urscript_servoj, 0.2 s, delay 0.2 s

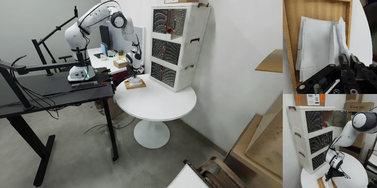R joints -5 57 18 -115 67 165 -58, 496 176 101, 3 48 -88, 6 87 48, 9. Camera 124 -1101 755, 28 78 -56, 94 -34 0
servoj([-0.0899, 0.9912, 0.3199, -2.0033, 1.1705, 2.8849, -1.0065])
rq_move(228)

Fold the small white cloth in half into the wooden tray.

servoj([-0.0887, 0.9875, 0.3136, -2.0072, 1.1673, 2.8804, -1.0064])
rq_move(255)
